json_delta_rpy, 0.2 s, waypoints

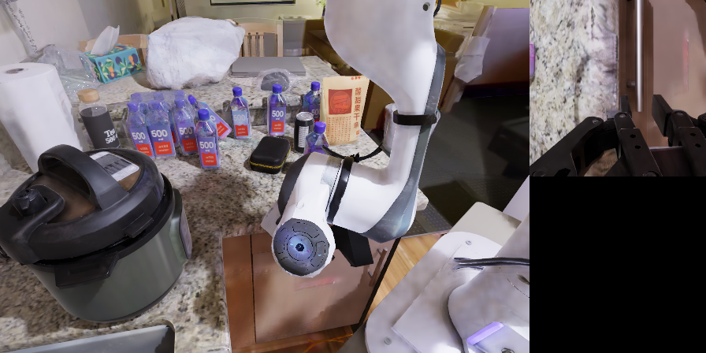R 345 67 -7, 38 -60 -71, -66 36 -66, 27. Camera 68 444 522, 61 -50 -62, -63 -78 0

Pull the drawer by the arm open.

{"arm": {"position": {"x": 8.2, "y": -3.8, "z": -22.8}, "rotation": {"roll": -2.9, "pitch": -5.3, "yaw": 0.2}}}
